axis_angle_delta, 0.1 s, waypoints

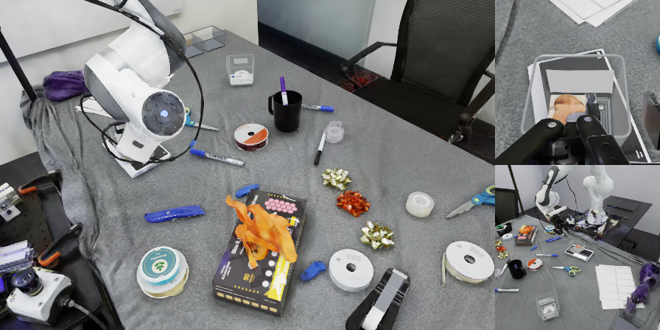R 434 19 146, 9 84 -54, 99 -15 -7, 36. Camera 267 -714 624, 40 62 -68, 81 -58 -6

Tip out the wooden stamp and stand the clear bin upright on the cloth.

position: 1.2 1.2 -0.3; rotation: 0.20 0.75 -0.63 4.0; gripper: 3.6
